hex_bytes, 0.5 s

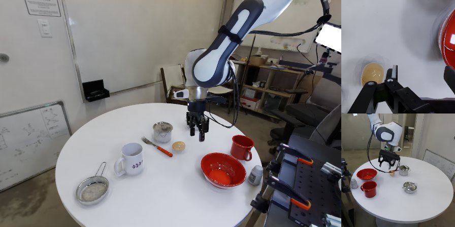R 132 406 566, 10 96 -25, 38 -27 -89, 69. Camera 510, 3 47 88, 100 -6 0

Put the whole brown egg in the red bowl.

60E586856A8B7CAA623AB
